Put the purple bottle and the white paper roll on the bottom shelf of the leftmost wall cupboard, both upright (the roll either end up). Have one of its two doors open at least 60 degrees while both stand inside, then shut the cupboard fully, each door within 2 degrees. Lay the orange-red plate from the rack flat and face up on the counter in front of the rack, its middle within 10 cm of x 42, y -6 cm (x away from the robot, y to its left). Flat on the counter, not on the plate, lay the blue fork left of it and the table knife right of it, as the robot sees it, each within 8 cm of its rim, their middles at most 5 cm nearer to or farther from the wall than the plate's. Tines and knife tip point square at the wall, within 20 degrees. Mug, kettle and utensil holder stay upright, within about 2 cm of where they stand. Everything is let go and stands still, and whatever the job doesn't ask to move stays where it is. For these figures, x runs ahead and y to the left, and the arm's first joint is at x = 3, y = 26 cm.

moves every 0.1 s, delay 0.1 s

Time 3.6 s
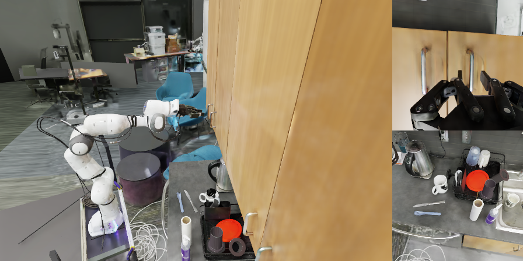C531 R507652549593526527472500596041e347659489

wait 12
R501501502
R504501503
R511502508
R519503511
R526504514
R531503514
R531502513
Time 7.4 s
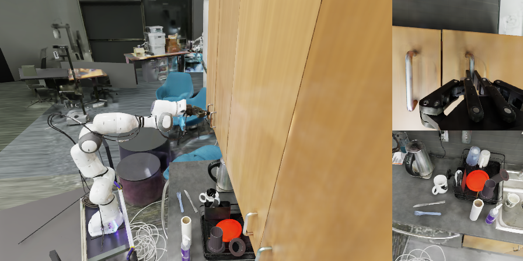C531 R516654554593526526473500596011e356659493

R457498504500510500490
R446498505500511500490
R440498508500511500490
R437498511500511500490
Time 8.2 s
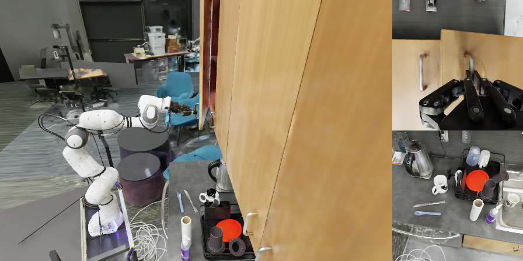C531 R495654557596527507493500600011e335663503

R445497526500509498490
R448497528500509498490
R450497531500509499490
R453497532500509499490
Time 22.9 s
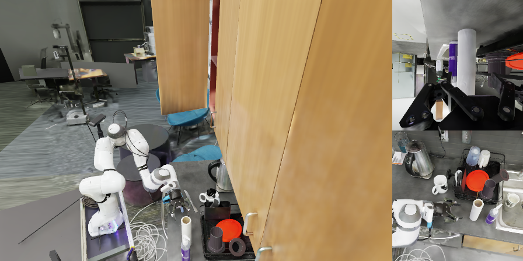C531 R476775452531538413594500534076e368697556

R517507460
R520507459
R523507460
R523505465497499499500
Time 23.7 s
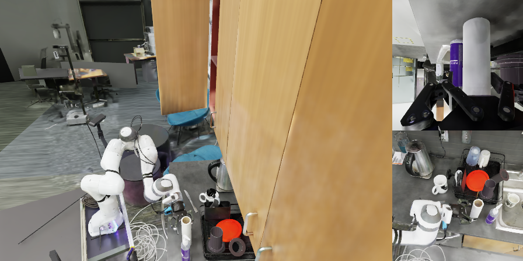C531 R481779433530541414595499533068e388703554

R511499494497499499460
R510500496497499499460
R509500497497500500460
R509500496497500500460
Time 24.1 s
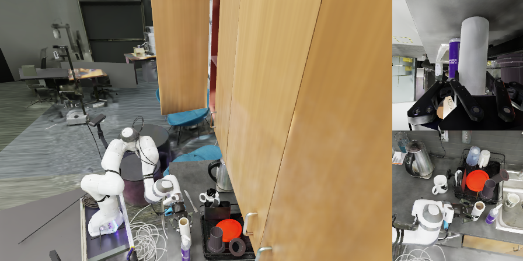C531 R482779432531540414594499533052e389704554

R509500496497500500460
R507496498
R504492499
R500481505
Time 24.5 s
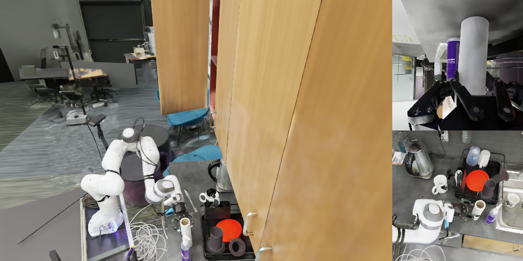C531 R484779431531539413594500534051e390705554

R496470509
R493460513
R489457516
R486467515501501502490e462464492
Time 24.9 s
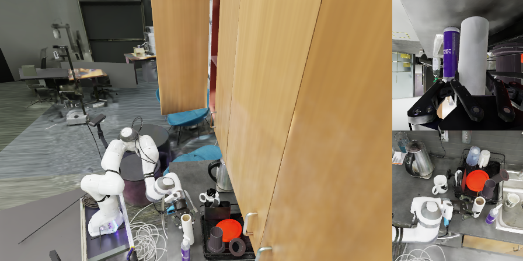C531 R486771433533535412594498535051e387704555

R483480511503502504490
R482493505504502504490
R483500501504503504490
R485503499503503504490
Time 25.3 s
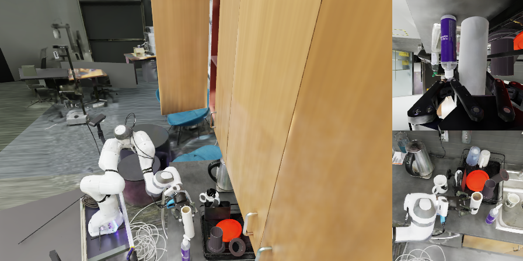C531 R486763437534534412593498535051e380699555

R486503499502503504490
R487503499502502504490
R487503500502502504490
R489503500503502504490
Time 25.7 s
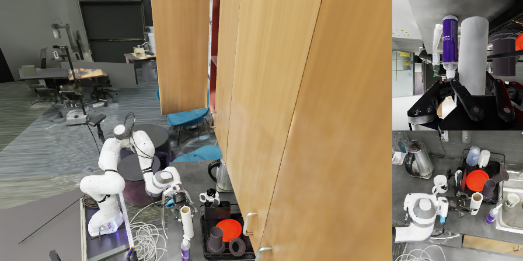C531 R484763436533535412594498535051e380698554

R492502501503501502490
R496502501e496494497
R498501500
hold
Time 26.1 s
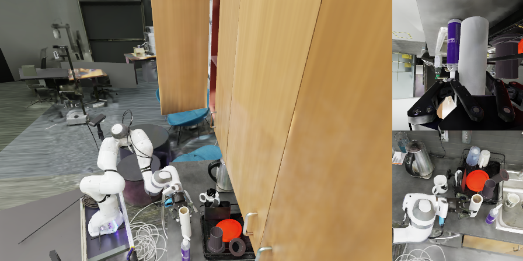C531 R482763437531538413594500534051e378694552

hold
R502498500
R502498500
R502498500
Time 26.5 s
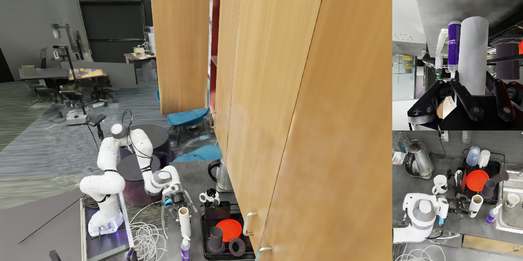C531 R482764437531539413594500533051e378694552

R502498500
R502498500
R502498500
R502498500
R502499501
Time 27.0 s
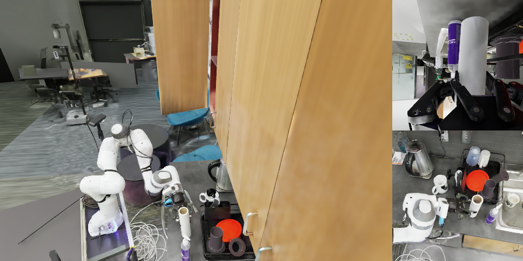C531 R482764436531539413594500533051e378694552

hold
R502501501
R501501501
hold
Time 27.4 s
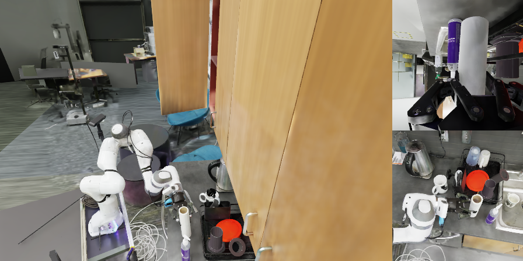C531 R482763437531538413594500533051e378695553

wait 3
R501496505500499500490
R502490511500498500490
R504475527500493500490
R505461541500490500490
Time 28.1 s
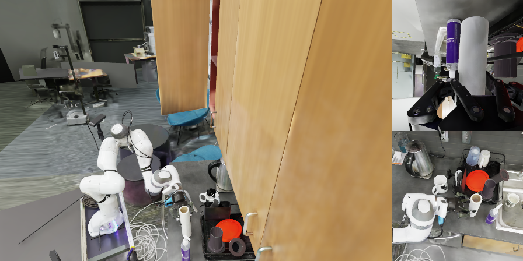C531 R483762438533537413594500535051e375695553

R505451553500487501490
R502449558501486502490
R499452558501487504490
R498455555502488505490
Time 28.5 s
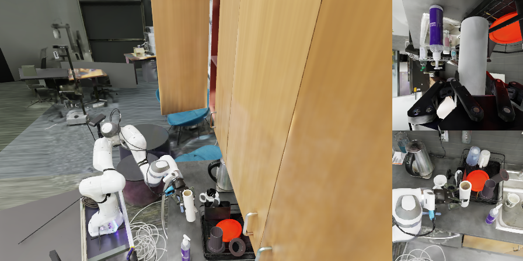C531 R488748452545534417588498547051e363692554

R498458553502488505490
R500458551502488505490
R503457551502488506490
R505456551502488506490
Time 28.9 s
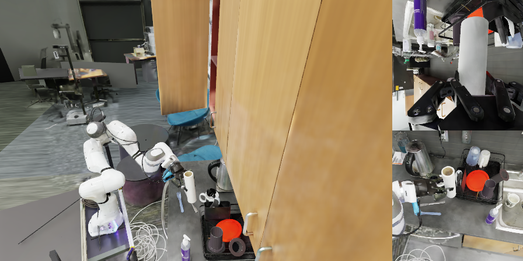C531 R489730473559533426579498562051e343686547

R507455552502488506490
R508456551502487506490
R509457551501487506490
R510457550501486506490
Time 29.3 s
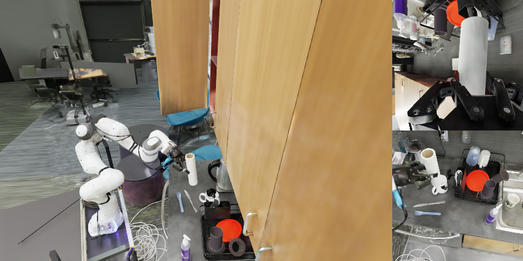C531 R491715489569533435569498572051e333683540

R511457549501486507490
R512457549501485507490
R514457549501484507490
R515457549500482507490
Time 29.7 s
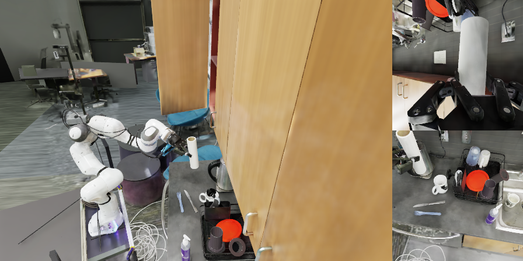C531 R493696510580532450554498584051e327678531

R516458549500481507490
R518458549500480508490
R519458550500478507490
R521458550500476507490
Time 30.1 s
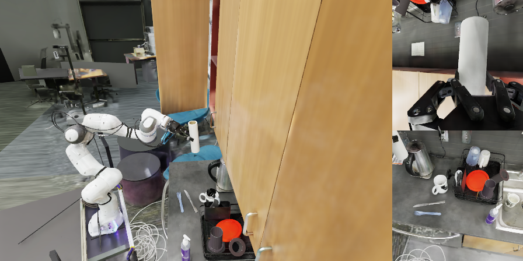C531 R495682525588532464538499593051e326673523

R523459551500475507490
R526459552499473507490
R528460554499472507490
R529460555499471506490
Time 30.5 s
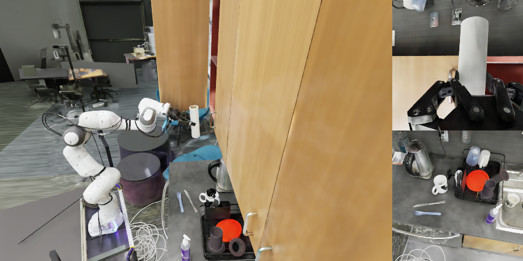C531 R496662543594532489511500599051e331666509

R531461557498471506490
R532461558498471505490
R534463560498472505490
R536465561497472505490
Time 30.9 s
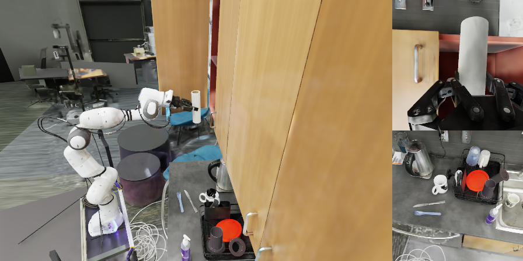C531 R499645560593533516483500598051e342661499

R540477556496477505490
R544487551496481506490
R545497544496485506490
R551505540496489506490
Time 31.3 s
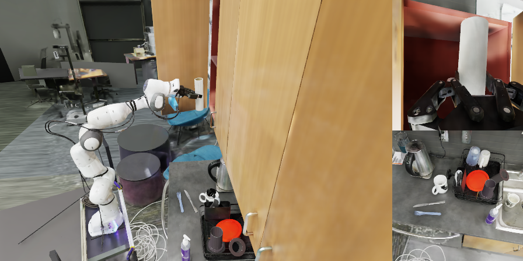C531 R504631574587532537461501592051e357659496

R555510538496491505490
R556513537496493505490
R560518535496495505490
R563521533496497505490
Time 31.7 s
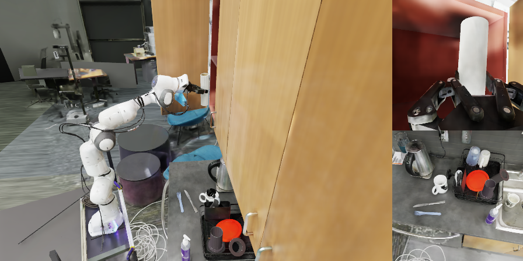C531 R513628584584532544453501588051e373661498

R566524531496499504490
R558524524497500505490
R558529524497501505490
R556532523498502505490
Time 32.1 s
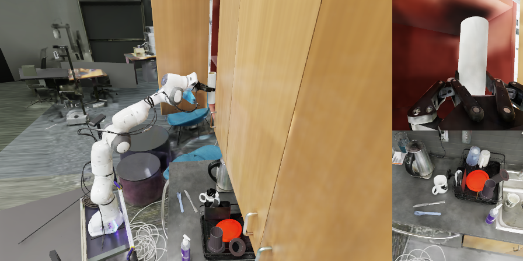C531 R524628591582533546450502587051e389667502

R553532522498502505490
R546539518498502504490
R540543513498502504490e532529523
R533545508497503504490
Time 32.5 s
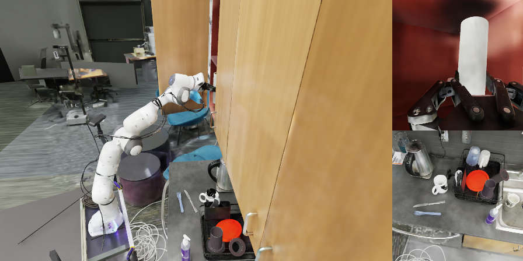C531 R533631596582534547450501586051e400674508

R525538506497502503490
R519535506497501503490
R517535505497501503490
R517537504497501503490
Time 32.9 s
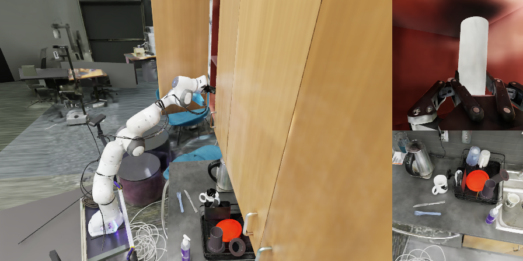C531 R537635597582534546451501587051e403676510

R517538505497501503490
R516541505497501503490
R515542504497501503490
R515540502497502503490
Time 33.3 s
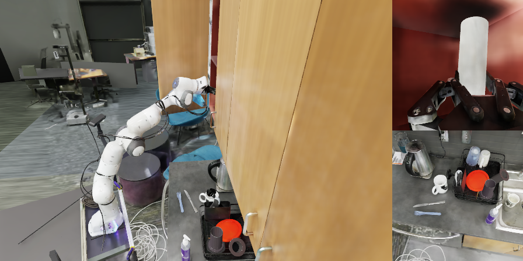C531 R537636597582534546450501587051e403676510

R514539501497502504490
R513537499497502504490
R512535499497502504490
R512533498497502504490
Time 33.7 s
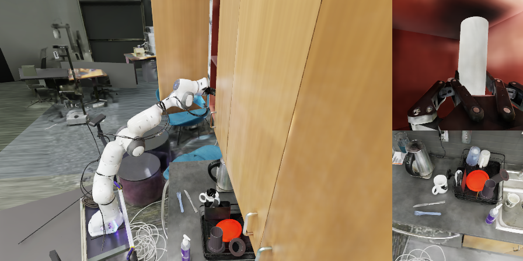C531 R538638598582533547450501587051e403676510

R511533497497502504490
R511532497497502504490
R511532497497502505490
R510528497497502504490
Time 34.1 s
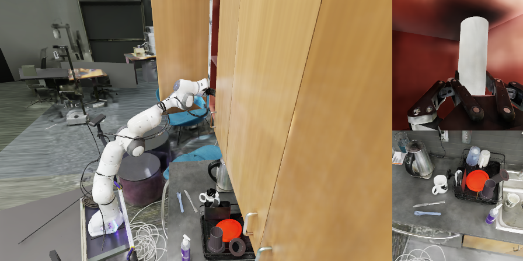C531 R539641599582534546450501587051e403676509

R506518498498501503490
R503509500
R501502501
hold
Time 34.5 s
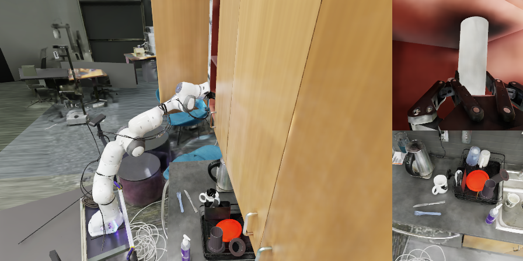C531 R541647598581538545451502587051e403676509

R500498501
R500498501
R500498501
R500498501
R500498501
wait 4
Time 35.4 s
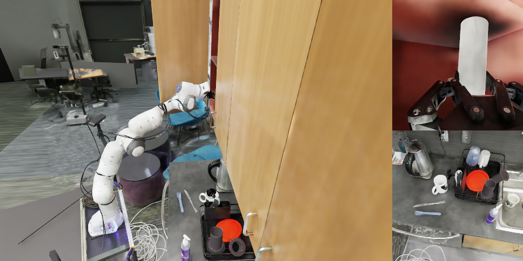C531 R541646598581537545451502587051e403676509

hold
hold
hold
hold
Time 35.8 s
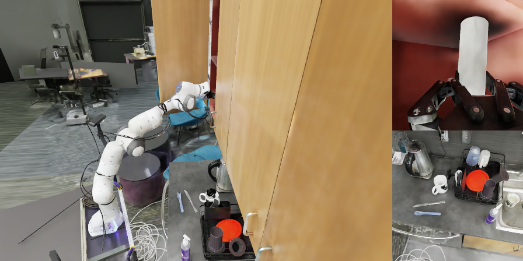C531 R541647598581538545451501587051e403676509

hold
hold
hold
hold
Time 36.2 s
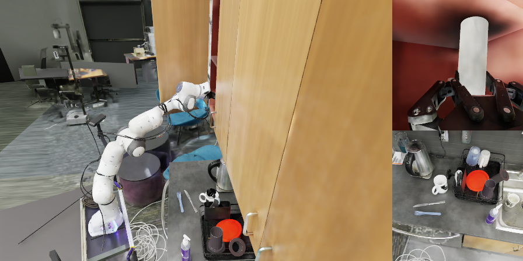C531 R541647598581538545451501587051e404677509

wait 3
R500500500499500499526
R500500500499500499526
R500500499499500499526
R500500499500501499519
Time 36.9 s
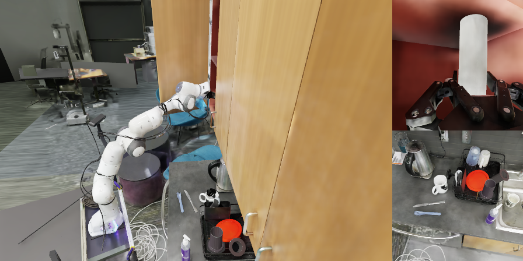C531 R541647598581538545451501587062e404677510

R500501499500501500510
hold
hold
hold
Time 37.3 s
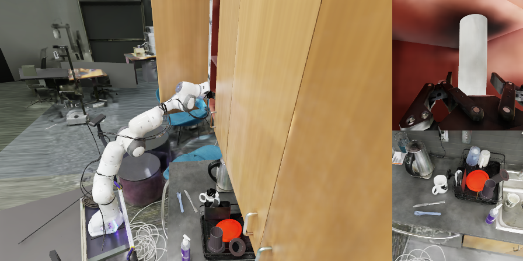C531 R541647598581538545451502587077e404677510

hold
hold
hold
hold
hold
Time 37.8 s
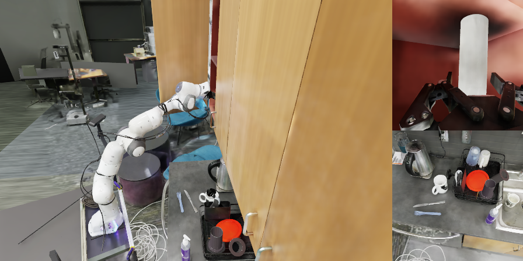C531 R541647598581538544451502587076e404677510

R493499495
R486499491
R473498483
R462497475
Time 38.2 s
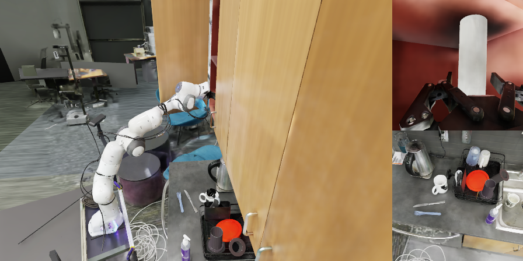C531 R540646598581537544452502588076e402675509

R454498469
R450504464500503501500
R447511463499505501500
R447518462499507502500
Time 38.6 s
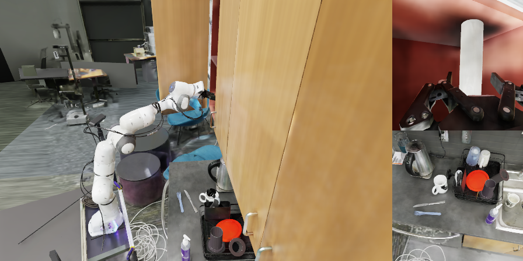C531 R533643592582536544453502588076e393669504

R459518470499506502500
R463522467499509501500
R466524465499512500500
R465527462500515500500
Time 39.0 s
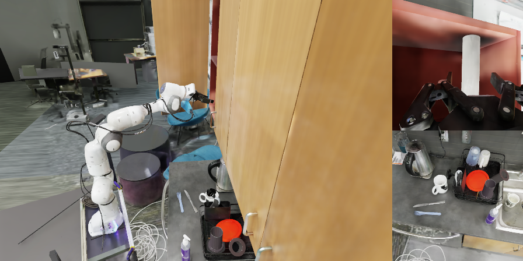C531 R521646585584538538458501591076e378662499

R471523470500512499500
R469522469500513499500
R467523469500514499500
R465525466499515499500
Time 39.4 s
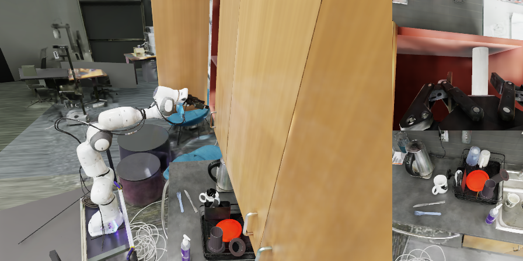C531 R514652576589538526472501596076e366660496

R470521473499512500500
R470523470498513500500
R470525467498515500500
R469528463498517500500
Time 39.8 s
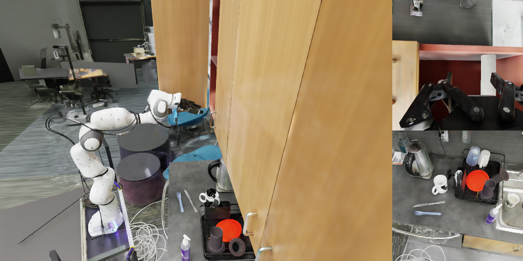C531 R507657569592537516483499599076e356659495

R474523470498514500500
R475523468498514500500
R476525466498515500500
R476529462497516500500
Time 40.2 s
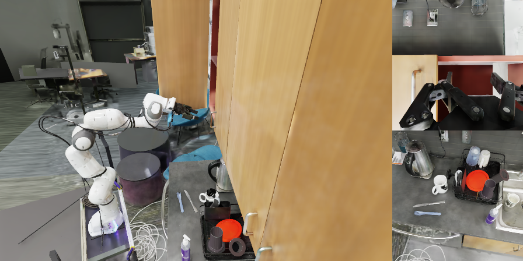C531 R500664560593538502498499600076e345660496

R480523471497513500500
R481524469497513500500
R482525467497513499500
R483529462497515499500
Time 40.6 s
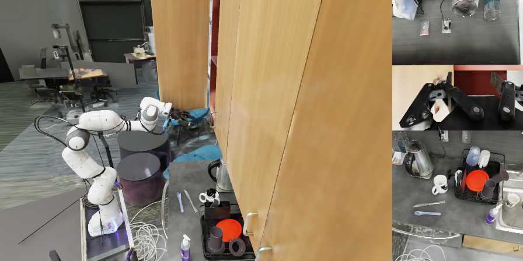C531 R495671551592538490511499599076e337662498

R486523470497512499500
R486524469497512499500
R487525468497512499500
R488529463497513499500
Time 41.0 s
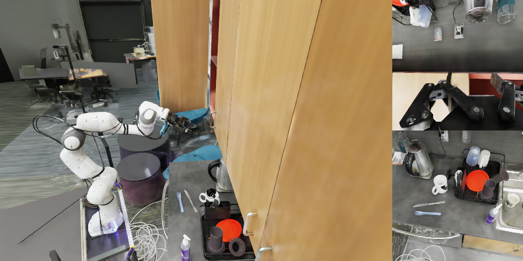C531 R492678542590539480522499598076e331664500

R490524470497511499500
R490525469497511499500
R491526468497512499500
R491529464497513499500
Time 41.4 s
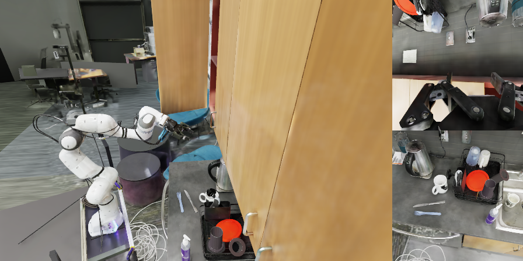C531 R490686533587539471532498595076e328666502

R492524471497511499500
R491524470496511499500
R491525468496511499500
R491528464496513499500
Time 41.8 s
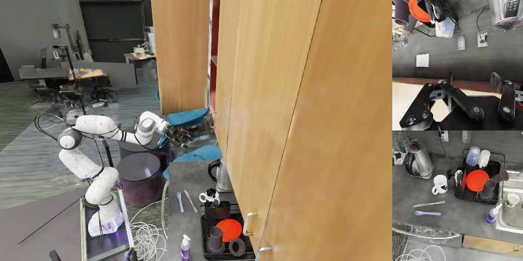C531 R488694524584539462542498591076e325667504

R492523470497511499500
R492524469497511500500
R492524468496511499500
R492527464496512499500
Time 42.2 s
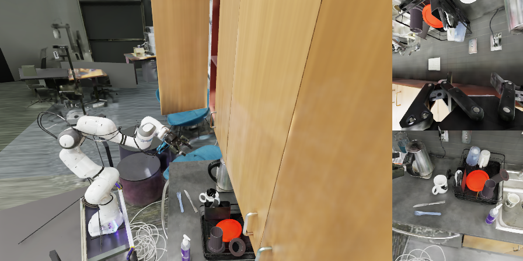C531 R487702514579540454551498586076e324668507

R493522471496510499500
R493523470496511500500
R493524469496511500500
R493527465496512499500
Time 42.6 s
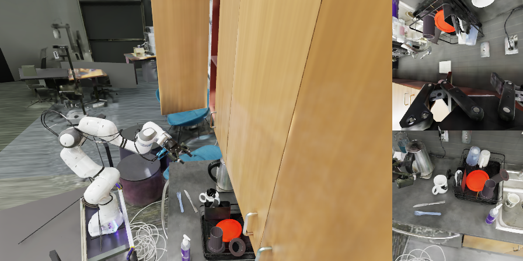C531 R485710505574540446560498580076e324669510

R494522472496510499500
R494522470496511499500
R493523469497511500500
R493526465497512500500
